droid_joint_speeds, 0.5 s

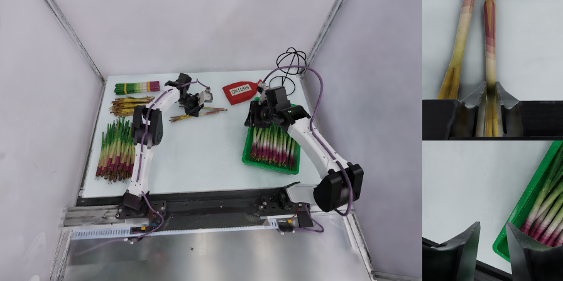R joints 17 74 65 -41 -11 18, 299 -166 192, 54 37 -75, 17 -93 -34, 34. L joints -21 142 120 -51 32 59, 473 64 18, 5 -58 -81, -99 -11 2, 12. Camera -169 13 963, 45 -1 -89, -5 -100 -1

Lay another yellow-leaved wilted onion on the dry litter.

[0.00, 0.00, 0.00, 0.00, 0.00, 0.00, 0.60, 0.08, -0.13, 0.16, -0.29, -0.01, 0.13, 0.89]
